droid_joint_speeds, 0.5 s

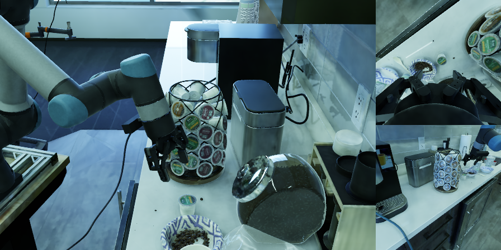R joints -193 -78 108 -141 -90 -179, 623 -3 148, 34 -7 -94, 24 97 1, 85. Camera 889 -800 749, -25 84 -49, 96 28 0

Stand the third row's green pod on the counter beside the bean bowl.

done
